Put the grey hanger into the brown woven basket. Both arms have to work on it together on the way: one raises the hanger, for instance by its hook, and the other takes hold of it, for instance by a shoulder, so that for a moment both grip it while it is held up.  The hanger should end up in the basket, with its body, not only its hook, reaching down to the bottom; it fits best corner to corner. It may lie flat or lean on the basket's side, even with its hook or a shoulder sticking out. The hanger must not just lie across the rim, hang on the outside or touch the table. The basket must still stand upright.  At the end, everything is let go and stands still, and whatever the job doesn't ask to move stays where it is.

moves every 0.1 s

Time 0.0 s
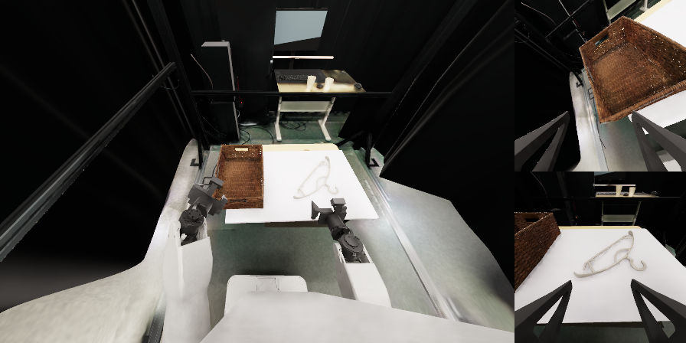C553 R573655322499537593600500501089e569644164 L452635327502559581584542467089e462651186 E500553

R504499508498498494500 B500500498
R508497517497496488500
R516493530494492479490
R521489540493489474490
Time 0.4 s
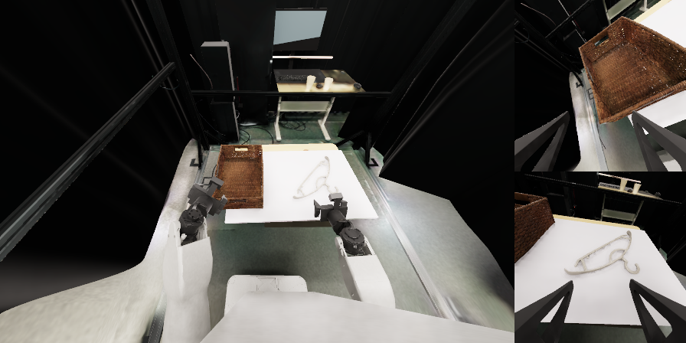C553 R577655327500544590598484507082e579646171 L452635327502559581584542467090e463651186 E500553

R525490547490484468485e591501568
R530492553488481462491e608488581
R534495557485477457486e624471594
R541495563483473451491e637452609
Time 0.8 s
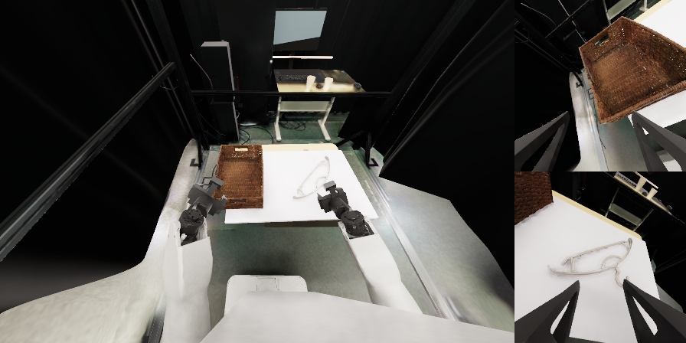C553 R580655337498553585589463525063e600646186 L452635327502559581584542467090e463651186 E500553

R548496569481468446486e646431622
R555497574478464440491e648411634
R564499578476459435495e644395642
R574501581474454430500e634384647
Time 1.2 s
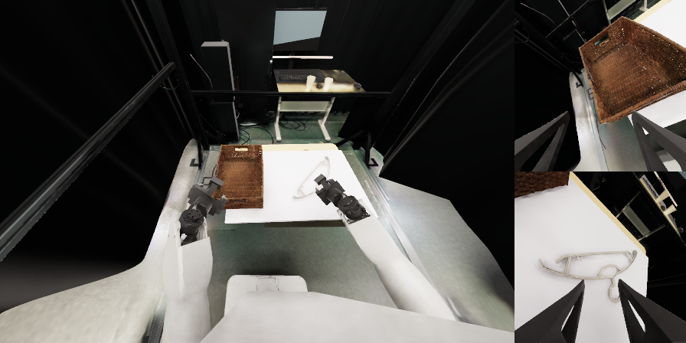C553 R578656346492560579572448547051e619640202 L452635327502559581584542467090e463651186 E500553

R586503583473450426500e620378646
R596506584471445422500e604377644
R603510582470442421500e588381637
R609510576471446424500e575389623
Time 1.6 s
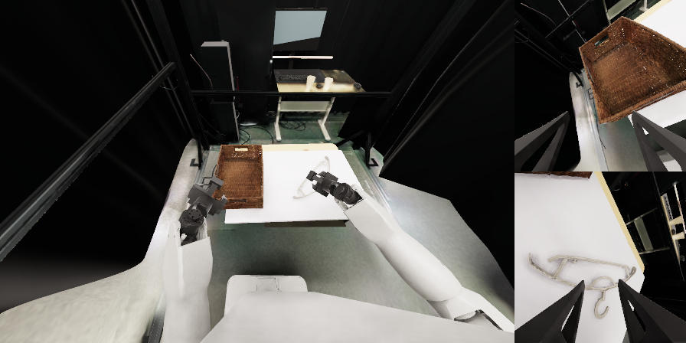C553 R574657355487567573547439564051e632631220 L452635327502559581584542467090e463651186 E500553

R617513576470443422500e562394620
R621512570472447425500e552403607
R625517571470440423500e540409606
R629520572468434421500e527415606
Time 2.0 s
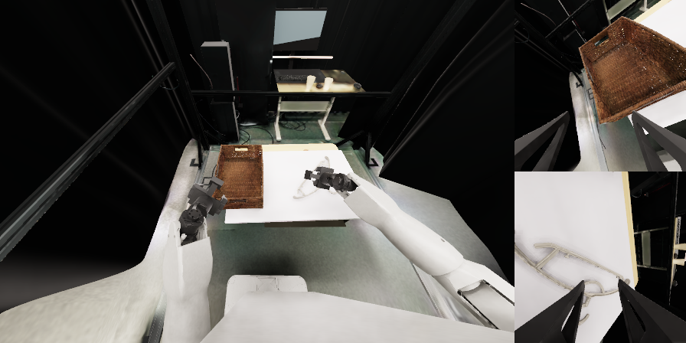C553 R576660363484574566517436575051e639622233 L452635327502559581584542467090e463651186 E500553

R630525572467427421500e514422606
R631529571465420420500e502429607
R630531569465417422500e492436604
R628533566465414424500e483442603
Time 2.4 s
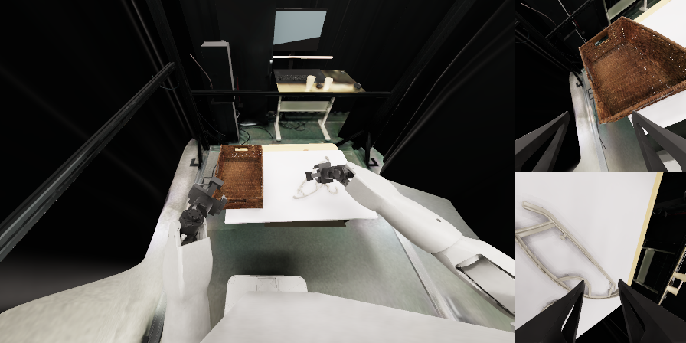C553 R580665370484582555480443580051e642614245 L452635327502559581584542467090e463651186 E500553

R624531562466417428500e478448596
R619530556467421433500e474454591
R612526551471431440500e474460580
R601521545475443448500e474467570
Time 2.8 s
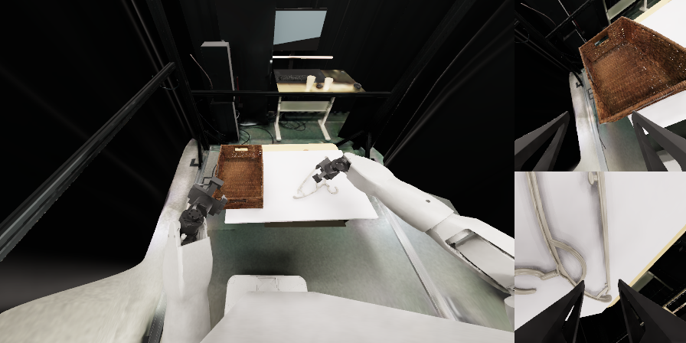C553 R592672378491592539437464569051e640607257 L452635327502559581584542467090e463651186 E500553

R586513537479455457500e477473557
R569504528483468467500e482478543
R549495521489480479500e488483529
R524489515496492490500e494490516
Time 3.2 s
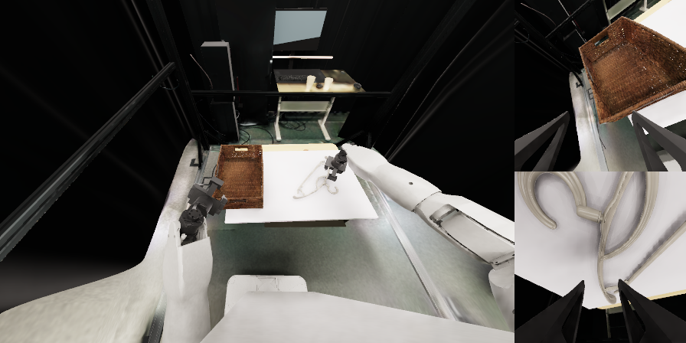C553 R611676384511597523411499546051e636602269 L452635327502559581584542467090e463651186 E500553

R505491508
R500497503
hold
hold
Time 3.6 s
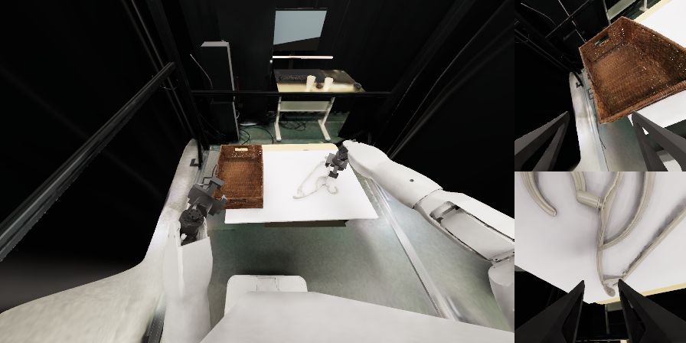C553 R611674386511597524411499545051e635601271 L452635327502559581584542467090e463651186 E500553

hold
hold
hold
R502504500
R503510501500501500500
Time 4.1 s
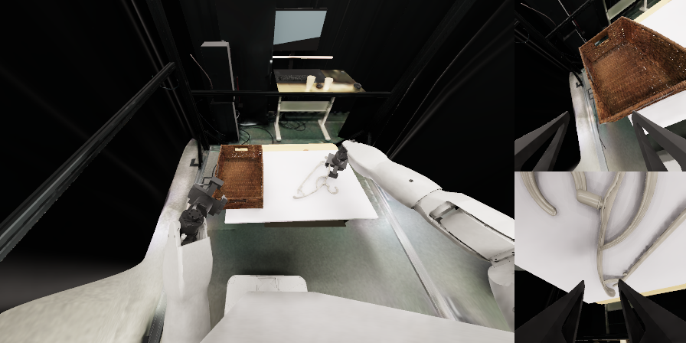C553 R612674386512596524411500545051e635601271 L452635327502559581584542467090e463651186 E500553

R504518500
R502523500500502501500 Le512499502
R501523498 Le514499502
R500519498
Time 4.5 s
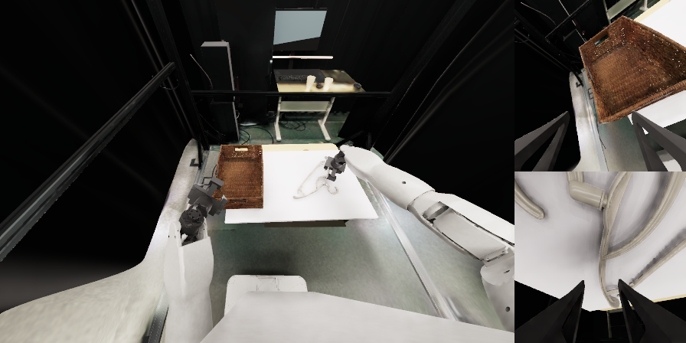C553 R613682386512597523412499547051e633603271 L452636327502559581585542467090e465651186 E500553

R500512500
R500508501
R500505500e501495503
R501504500e502494503
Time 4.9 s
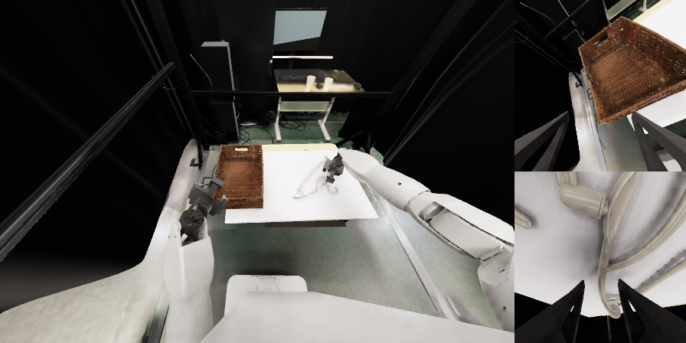C553 R612686385512597523411500546051e632604272 L452636327503559581584542467090e466651186 E500553

R502500501500500500460
R503498502500501500460 Le506500501
R502498501500501500463 Le506500501
R501498501500500501483
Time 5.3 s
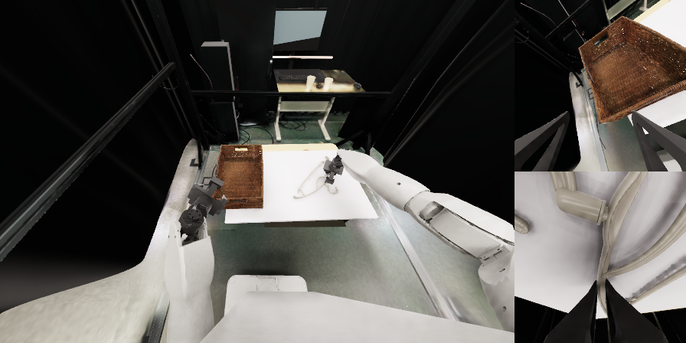C553 R612687385512597523411500546012e632603272 L452636327502559581584542467090e467651186 E500553

R501498501500500501489
R501498501500501500490
R501499501500500500490
R498492501 L508499501502503503500
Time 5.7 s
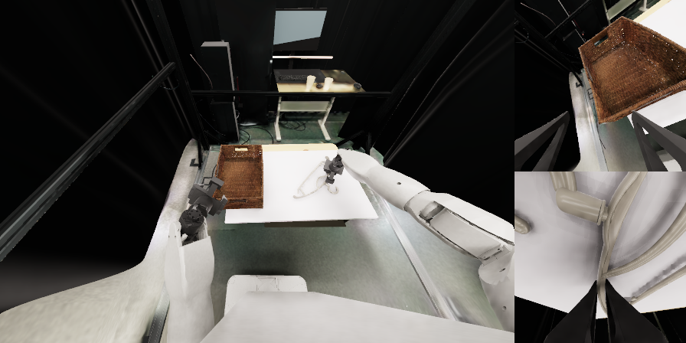C553 R612687385512597522412500547012e632603272 L452635327503558581584543467090e467651186 E500553

R496485502 L515499503504505506500
R491472502500501500490 L527500505506509510494
R486460505 L533501505507511513494
R478449504501506502490 L538502507509513517491
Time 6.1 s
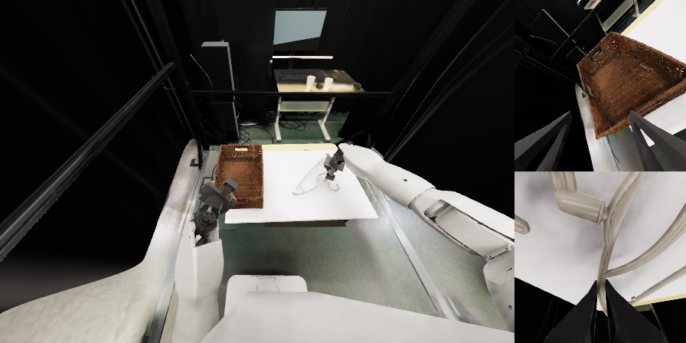C553 R609676385513597520413501549012e634601272 L464633330505549587572558462082e465651184 E500553

R474443502500512503490 L541502508511513519494e468499491
R466445497499518505490 L544503510511513520491e465500497
R461449494499522506490 L543503511511513521495
R452457491498524506490 L542501514512512521491
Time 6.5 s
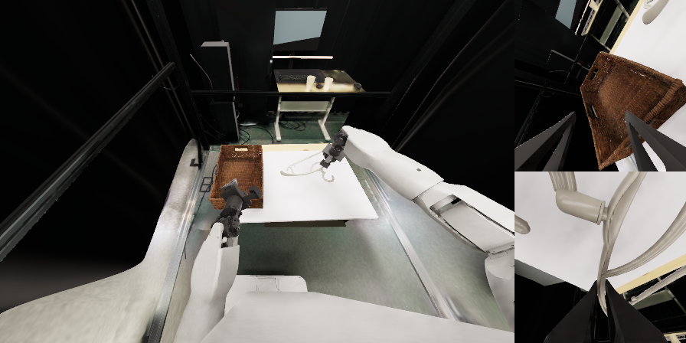C553 R599655384513598515431498573012e633598275 L482634333510537593546581463070e455651183 E500553

R445463490497525507490 L543498516513511521494
R438470491497523507490 L543498518514510521491
R436474492498521506490 L543499519514509521495
R434479495499518505490e476493523 L544498521514508522491
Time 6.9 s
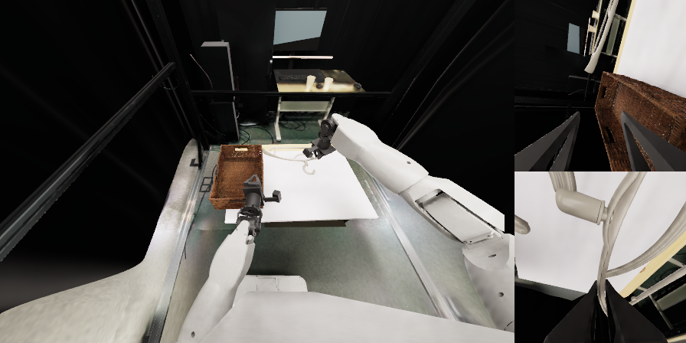C553 R577644380509599507460497592012e625599282 L501633339514522597516596476058e450652192 E500553

R433482498499515504490e474489526 L544497522514507522494
R442481504500510503490 L538497521513505519492
R447483507500507502490 L534497520512504517500
R460491506500504501490 L526498516510503513495
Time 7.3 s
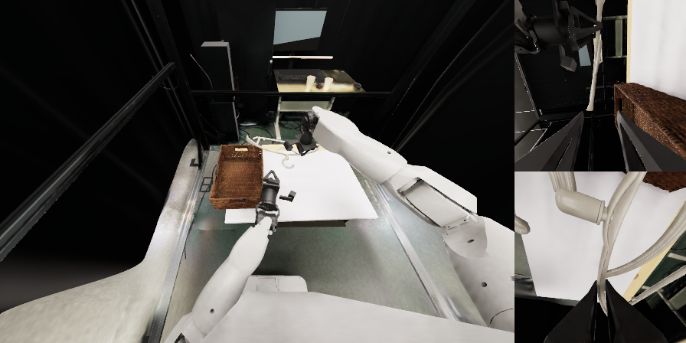C553 R555638381505600505473497596012e616596291 L517632346517508598490599493048e449654204 E500553

R468495505e486484516 L520498513508502510500
R480498502e496481512 L511499508505501507500
R491494505 L507499505503500504500
R498491507 L503500502
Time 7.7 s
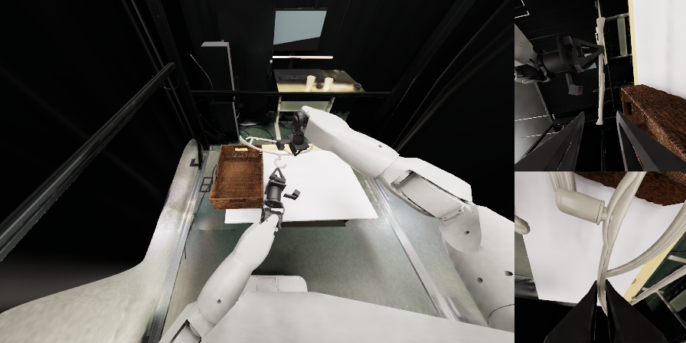C553 R549638382506600504474498596012e612592295 L521632349518504598481598500046e449654209 E500553

R499496503e501494503
Re501496501
hold
hold
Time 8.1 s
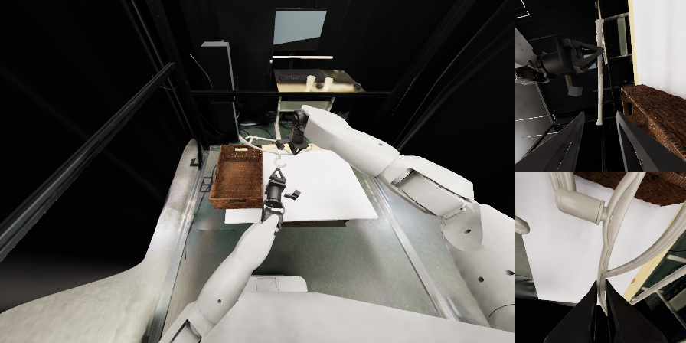C553 R548638382506600504474498596012e612591295 L521632349518503598481598500046e449654210 E500553

hold
hold
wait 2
L502500507501501500500
L504500515
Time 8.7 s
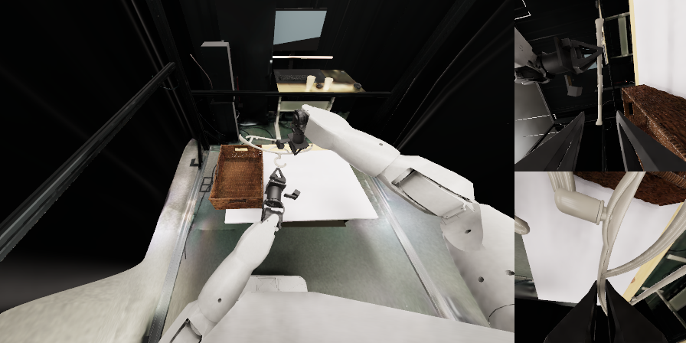C553 R548638382506600504474497596012e612591295 L521632351518503598480598501046e450654211 E500553

L505500525502501499500
L507497530503501499500
L505498528
L505498524
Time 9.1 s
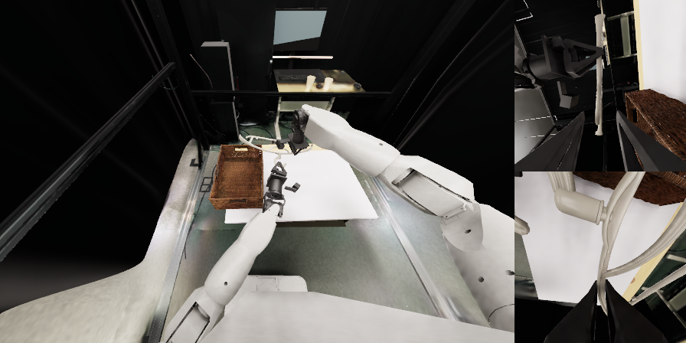C553 R548638382506600504474497597012e612591295 L524633360519500598481598504046e453654218 E500553

L504498516
L503498510
L501498505500501499460
L500499502500501499460
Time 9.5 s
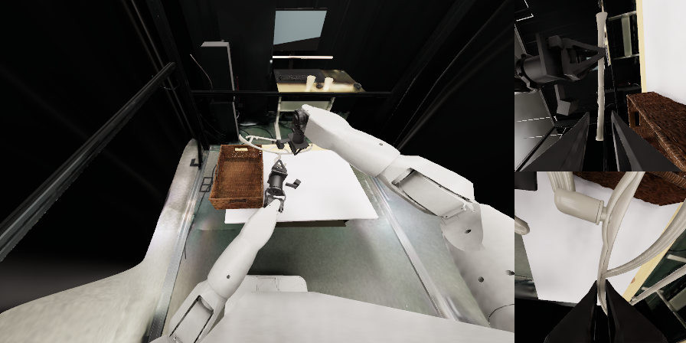C553 R548638382506600504474497597012e612591295 L525632364520499598481598504021e455654222 E500553

L499500501500500500469
L500500501500500500490
L500500501500500500495
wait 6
R499500500500500500535
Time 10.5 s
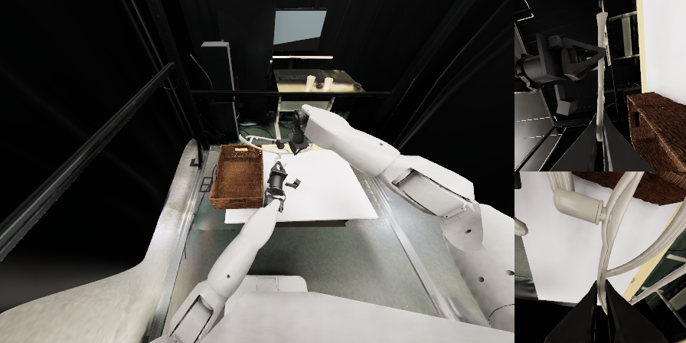C553 R548638382506600504474497597014e612591295 L525632364520499598481598504006e455654222 E500553

R500500500500500500535
R500500500500500500529
R500499500500500500509
hold
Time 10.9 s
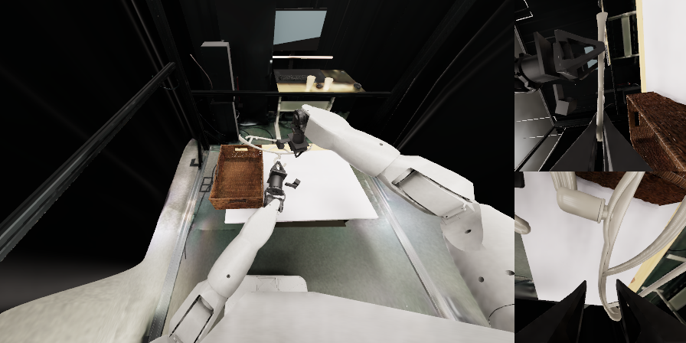C553 R548638382506600504474497597045e613590295 L525632364520500598481598504006e454654222 E500553

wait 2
R501491499 L494496498497502501496
R501481499 L487493497495503503496
R509469497 L473485496493505506496
R516461497e523466501 L463482496490506509496
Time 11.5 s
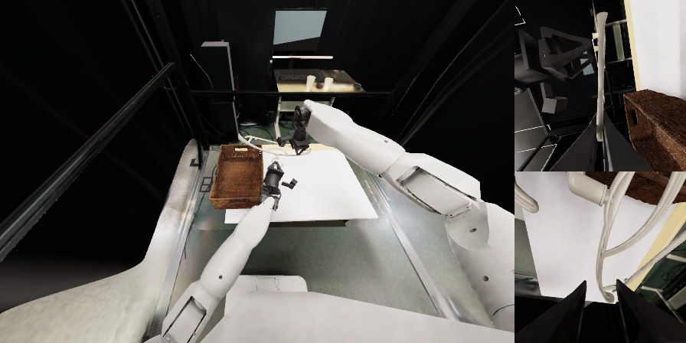C553 R549632381506600503473498596045e615587295 L520631363525511596476597495006e448653223 E500553

R530464495e534462496 L455476495488508511496
R543465496e539464490 L452471495486509512496
R551471495 L451469496485511513496
R552481494 L451467498485511513496
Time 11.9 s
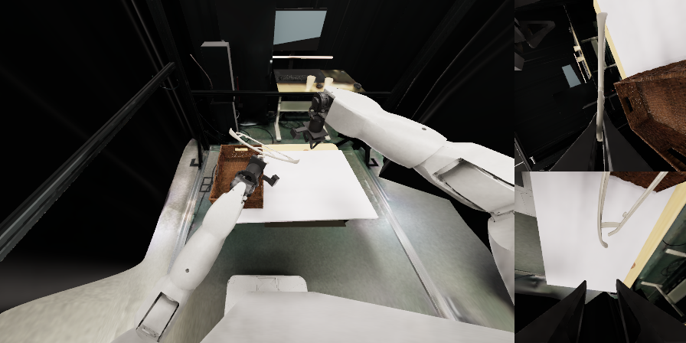C553 R564619379506600505474496597045e628576292 L502622361534538586459588477006e430648232 E500553

R544491491 L453468500485511514496
R539497490e529481482 L455469501484511514496
R530499492e523479486 L458470503484512514496
R525496495 L458470506484511514496
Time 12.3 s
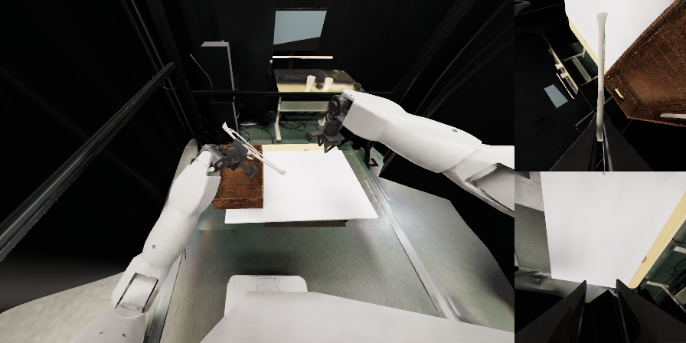C553 R578621374506600502475499597045e637571285 L486612360538564567439571466006e417638248 E500553

R515488502 L460472508484511514496
R508493500 L460476509483511514496
R502499499e504486500 L463477510483510514496e461446546
Re503483501 L465478511484510514496e459440543
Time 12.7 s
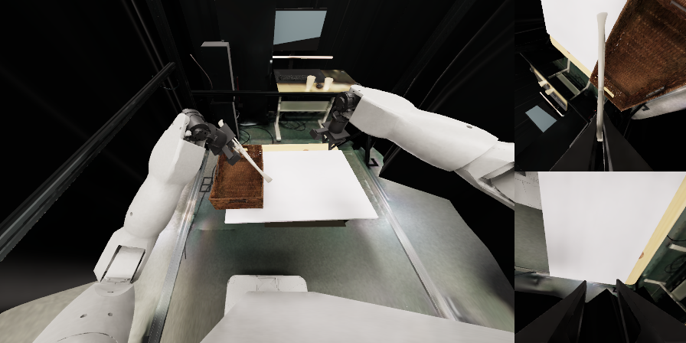C553 R581620374506600503474498597045e640568284 L475605362534582546424553462006e407625264 E500553

R500498500 L468483509484509513496e461441537
R500490504 L468484510485508512496e467444532
R500494502 L471485510488506510496e471450525
Re502488501 L476486508492504508496e475456519
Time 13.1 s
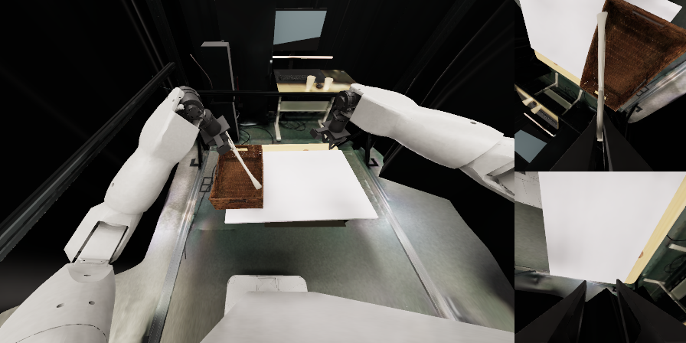C553 R580618375506600505474497597045e640565284 L468602364528592528415537463006e398610274 E500553

Re502486501 L483489506495502506496e479466511
R501496500 L487492504498501504496
R499492503 L493496502
L497501500e493493499
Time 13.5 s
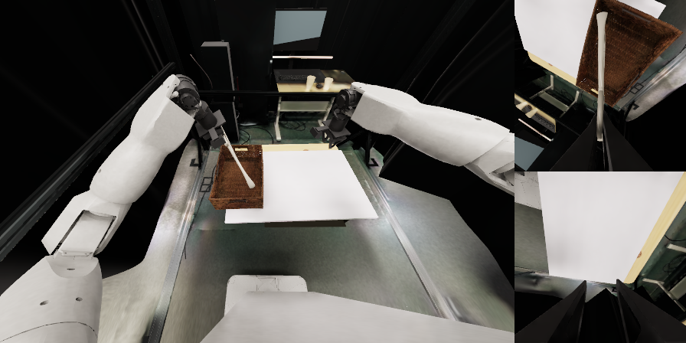C553 R580616375505600506474496597045e641562284 L465599365525594525413533464006e394601277 E500553

R501505498 L498503499e494494498
R500503498 L497500500
L496497501
hold
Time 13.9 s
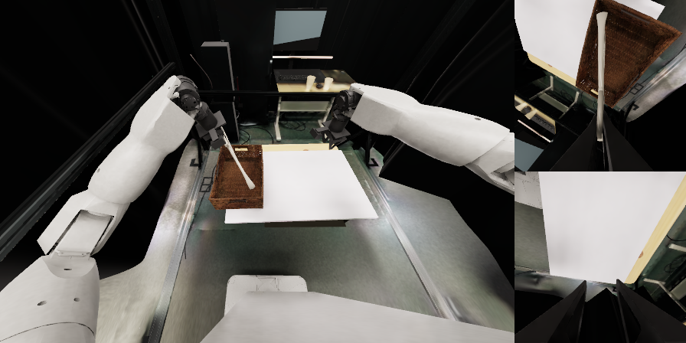C553 R581617375506600505474497597045e641562284 L465599365524594525413533464006e393601277 E500553

L500502499
hold
hold
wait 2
L500503501499499501496
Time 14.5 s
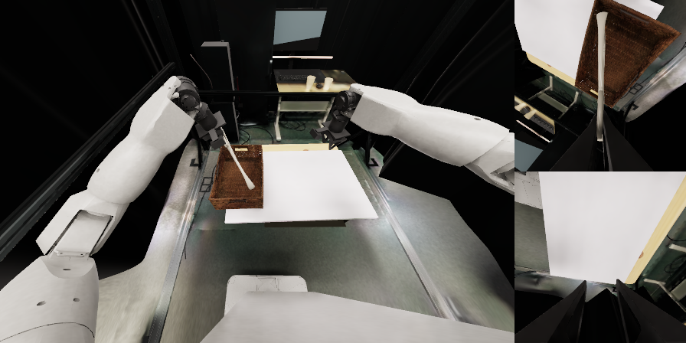C553 R580617374506600505474497597045e641562284 L464600365524594525413532464006e392600276 E500553

L499506502498498503496
L503520498500498503496e489490496
L507531495e483491489
L504542489501500502496
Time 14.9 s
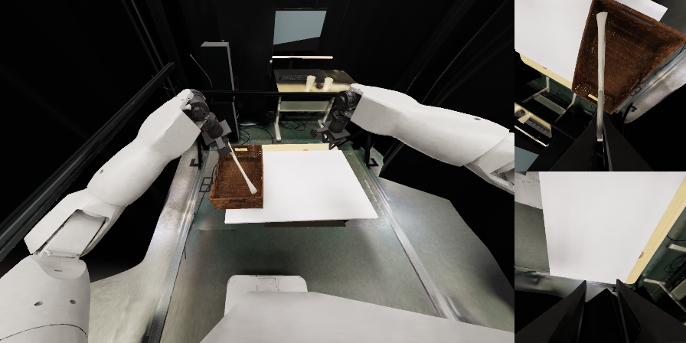C553 R580617374506600505474497597045e641562284 L467609364521595525412530462006e389598275 E500553

L501543489502499503496
L508545486e492507484
L512546482499500500496e493506486
L507534486
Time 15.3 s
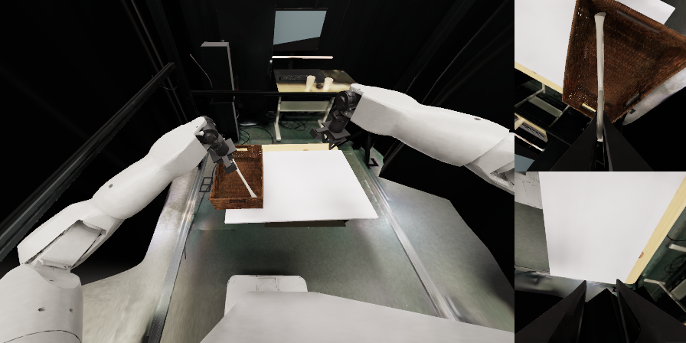C553 R580617374506600505474497597045e641562284 L469626359520595525412528461006e387601269 E500553

L504522492
L504522495498499499496
L502522498496499498496
L498521505493500495496e501500501
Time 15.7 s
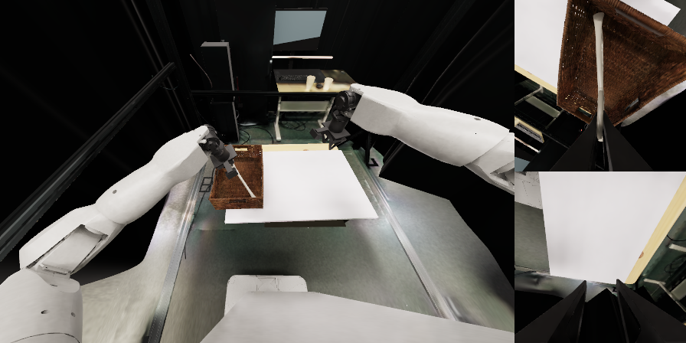C553 R580617374506600505474497597045e641562284 L469633358521595524414529459006e386603267 E500553

L494520511491500493496e502499504
L488519513492500492496
L484520512493501491495
L482524510495501488496
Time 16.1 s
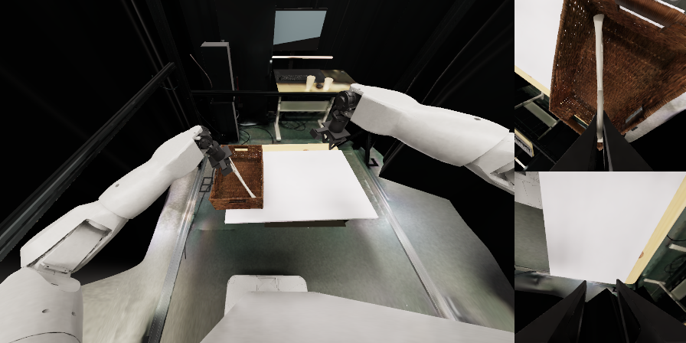C553 R580617374506600505474497597045e641562284 L465641363533593514417536457006e386603267 E500553

L480527507496500486496
L480526501497500487496
L480523499498500489496
L485517498499500492496
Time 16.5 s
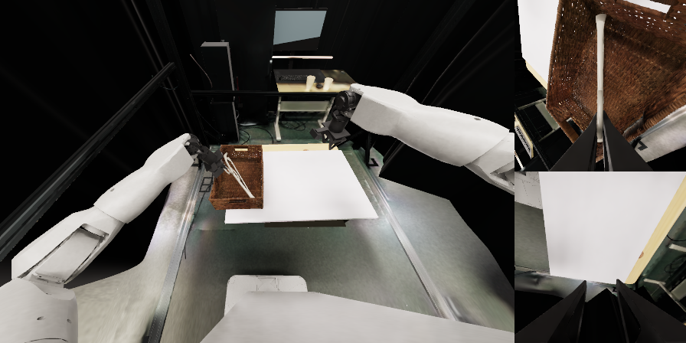C553 R580617374506600505474497597045e641562284 L459648365550586511425549457006e384605262 E500553

L490513497500500495496
L493509498
L495508498500500499496
L497506498
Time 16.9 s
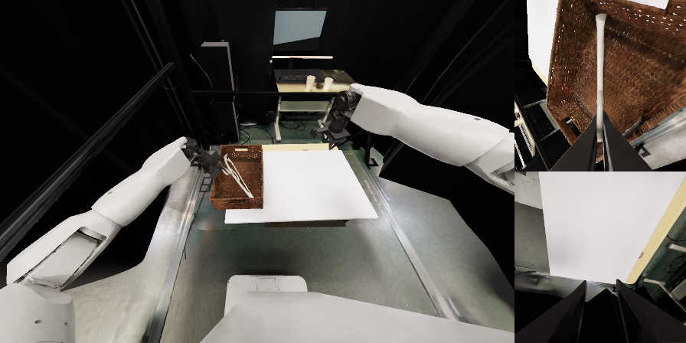C553 R580617374506600505474497597045e641562284 L458650365554583511427553457006e383606260 E500553

L497505498
L497504498
L498504499
L498504499
L498504498
L498504499
L498503499
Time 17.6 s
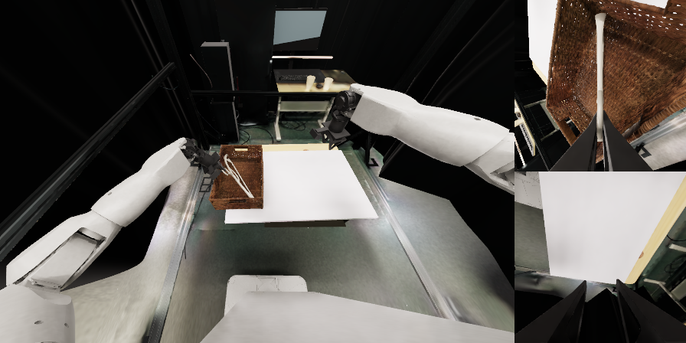C553 R580617374506600505474497597045e641562284 L458651365554583511427553457006e383606259 E500553

L498501500
L498501500
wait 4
L500500499500500500531
L500500500500500500531
L503499500500500498524
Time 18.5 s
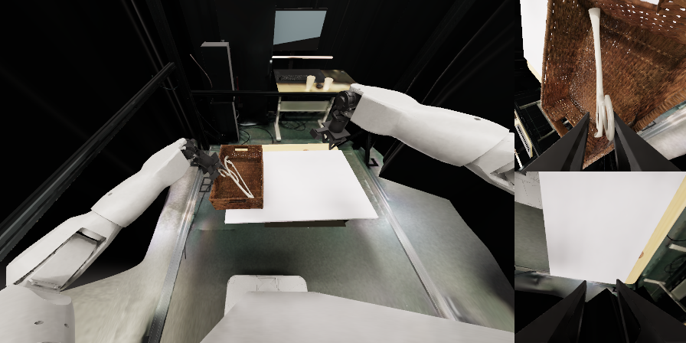C553 R580617374506600505474497597045e641562284 L456652364552585511426551457033e383606259 E500553

L504496501500500498505
L504496501
L502497501
L502498500
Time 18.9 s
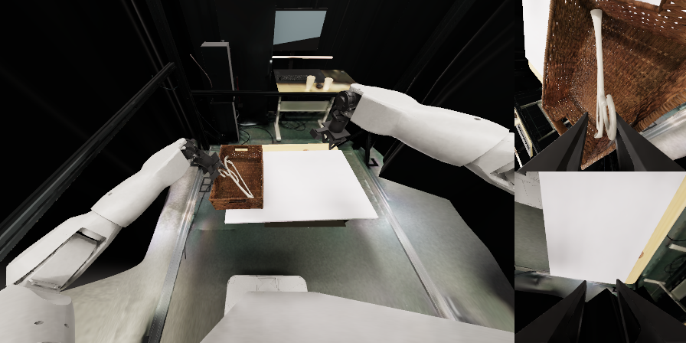C553 R580617374506600505474497597045e641562284 L456652364553584511426552456035e383606259 E500553

L498494499
L494490498
L485481497500500500507
L479473496500500501507
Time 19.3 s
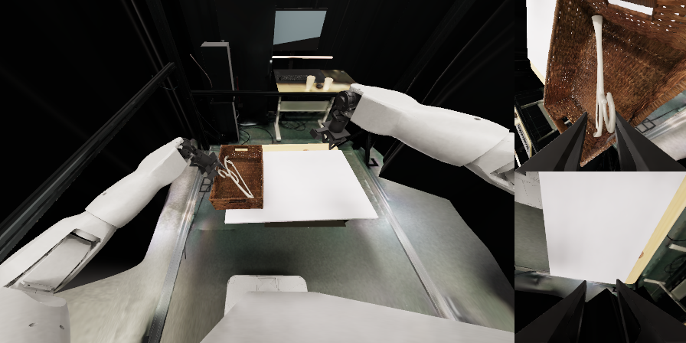C553 R580617374506600505474497597045e641562284 L454648363554584510427552455039e381604258 E500553

L477460498501500501509
L478452500501500501506
L484456501501500500506
L489463502
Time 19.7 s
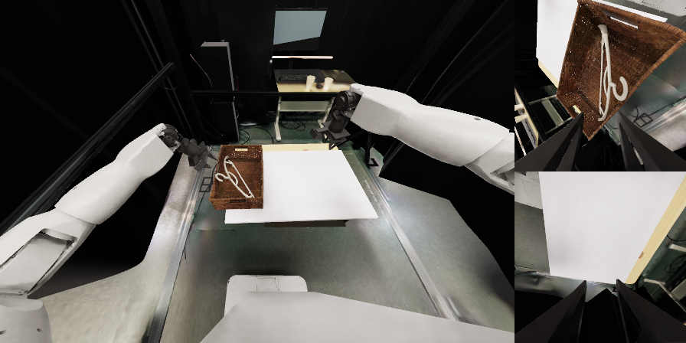C553 R580617374506600505474497597045e641562284 L447632363554583511427553456048e376596258 E500553

L494477501
L497486500
L499493500
L499497500
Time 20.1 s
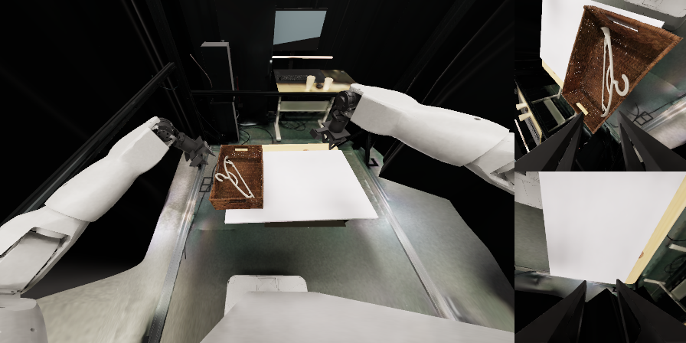C553 R580617374506600505474497597045e641562284 L446627363554583511427553456048e374594258 E500553

hold
hold
hold
hold
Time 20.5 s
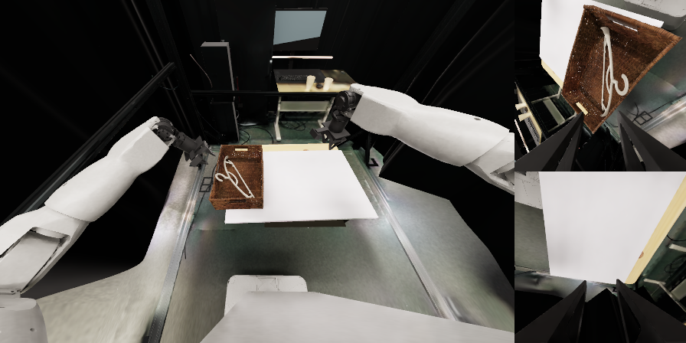C553 R580617374506600505474497597045e641562284 L446627363554584511427553456048e374594258 E500553

hold
hold
hold
hold
